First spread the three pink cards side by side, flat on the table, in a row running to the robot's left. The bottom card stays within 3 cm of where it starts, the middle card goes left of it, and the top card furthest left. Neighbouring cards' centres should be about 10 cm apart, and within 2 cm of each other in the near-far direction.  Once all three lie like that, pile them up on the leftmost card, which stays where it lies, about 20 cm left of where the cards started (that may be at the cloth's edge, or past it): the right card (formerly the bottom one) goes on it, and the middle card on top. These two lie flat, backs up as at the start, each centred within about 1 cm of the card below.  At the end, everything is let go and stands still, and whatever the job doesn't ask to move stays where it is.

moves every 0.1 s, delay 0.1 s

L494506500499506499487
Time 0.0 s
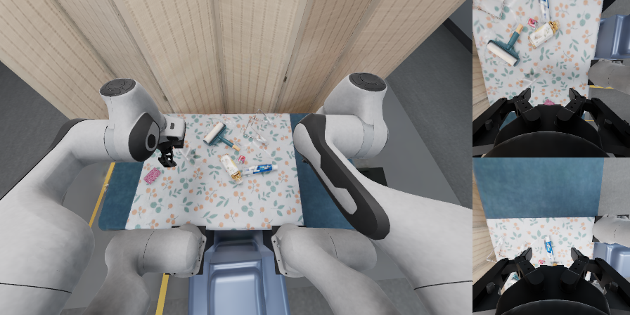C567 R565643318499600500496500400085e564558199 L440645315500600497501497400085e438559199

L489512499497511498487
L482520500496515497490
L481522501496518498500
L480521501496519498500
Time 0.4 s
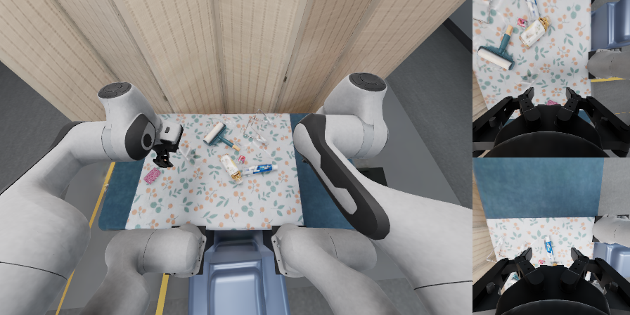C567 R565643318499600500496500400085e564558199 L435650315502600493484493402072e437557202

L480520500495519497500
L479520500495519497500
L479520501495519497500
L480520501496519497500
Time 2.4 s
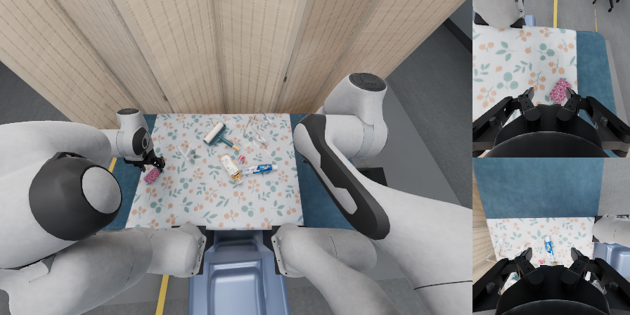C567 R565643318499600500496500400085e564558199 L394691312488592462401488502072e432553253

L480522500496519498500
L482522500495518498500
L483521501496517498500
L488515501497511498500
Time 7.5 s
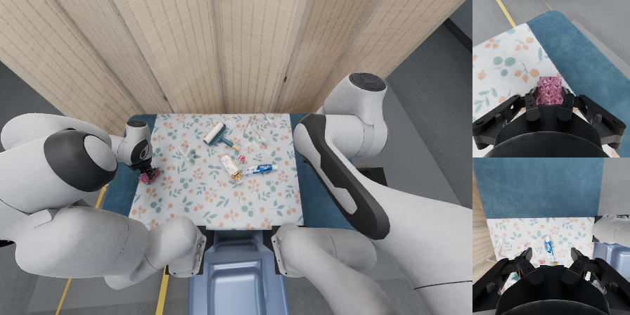C567 R565643318499600500496500400085e564558199 L377707312472588462418499557052e421560267

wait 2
L489498499500495500490
L479496499500490500490
L467496498500487499490
L465498499500487499490
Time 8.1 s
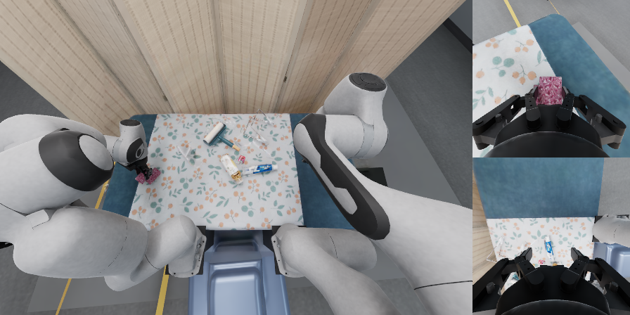C567 R565643318499600500496500400085e564558199 L371706311476588460413498549052e419560267

L473500499499489499490
L473500500499489499490
L471501501499487499490
L471501500500488499490
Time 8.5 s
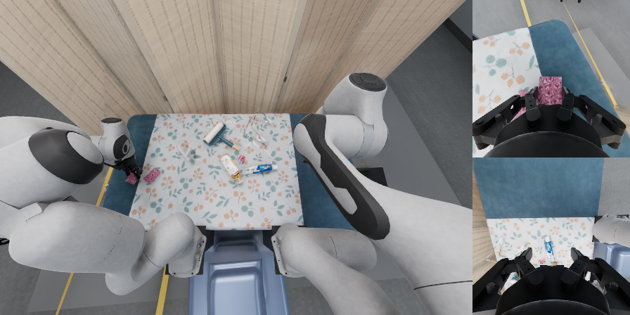C567 R565643318499600500496500400085e564558199 L360705310482588456406499535052e413563268

L470503499500488499490e475512501
L472504499500487499490e473514500
L472504499500489499490
L473507500500490499490
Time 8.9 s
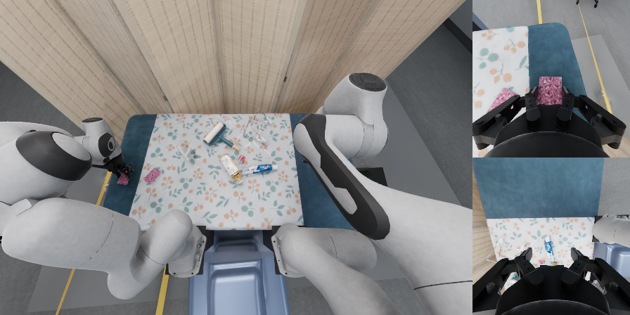C567 R565643318499600500496500400085e564558199 L348706309491588454401499516052e404567268

L483507502499491499490
L481506501499491500490
L482506500500493500490e479513496
L490504500500495499490e481509492
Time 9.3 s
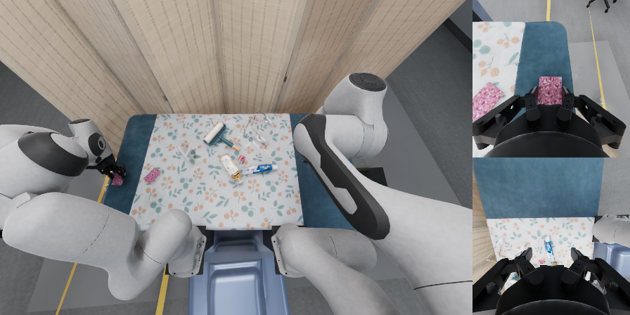C567 R565643318499600500496500400085e564558199 L337709308498588453400499502052e397573270

L492505500500496499490
L494506501499496500490
L497508502499497500490
L496506501500497499490e488508497
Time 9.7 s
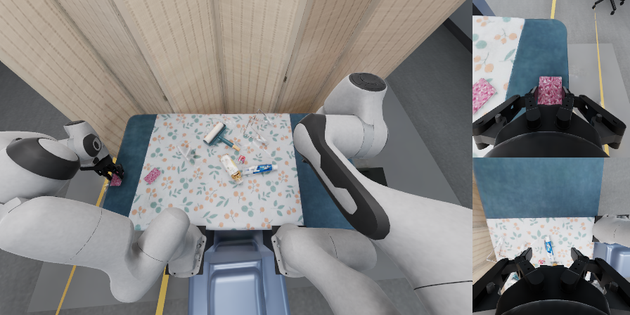C567 R565643318499600500496500400085e564558199 L334711308501588453400499496052e391576268

L494505500500497499490e487508493
L495505500
L499507501
L503505503500500500520
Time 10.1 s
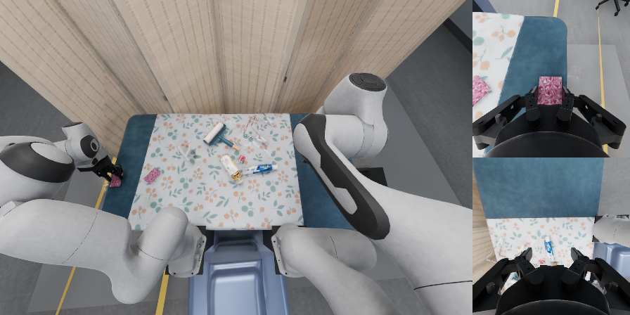C567 R565643318499600500496500400085e564558199 L332713308503588453400500493052e388578267

L500502501500500500520
L499500499500500500520
L500500499500500500513
L500500500500500500505
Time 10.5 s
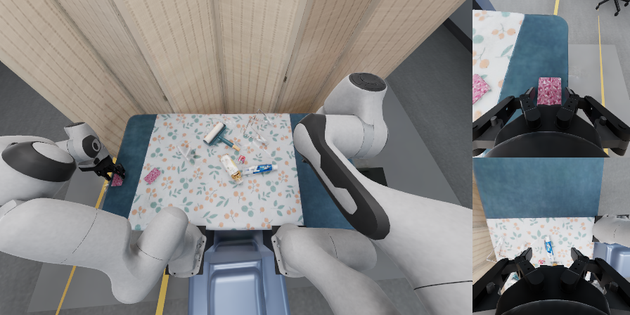C567 R565643318499600500496500400085e564558199 L333713308503588453400499492070e387579267

hold
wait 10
L507493501500504500500
L514486501500508500500
L527482501500511501500
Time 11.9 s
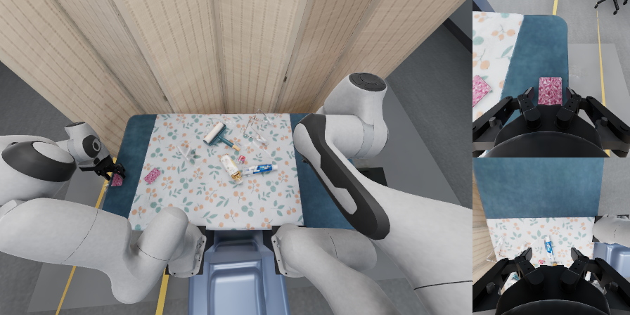C567 R565643318499600500496500400085e564558199 L334712309502588453400500496072e389578267

L533484501500513501500
L532490500500512500500e515482487
L532493500500512500500e512486488
L531495500500512500500
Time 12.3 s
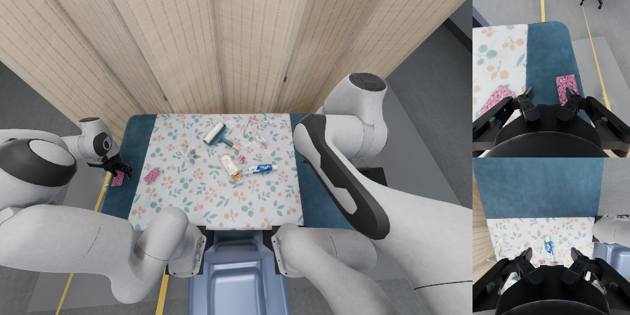C567 R565643318499600500496500400085e564558199 L345707310494588453401500512072e396570265

L532496500500512501500
L534498502500512501500
L533500501500513501500
L532502499500512500500
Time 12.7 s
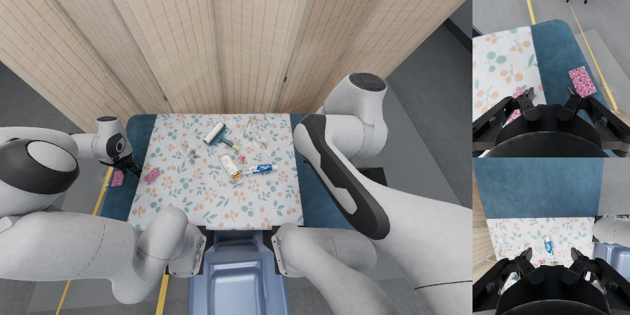C567 R565643318499600500496500400085e564558199 L360706311485588455405500531072e403565263

L531504500500511500500
L525505501501510501500e504496496
L522507500501509501500e500499497
L517506499500507501500
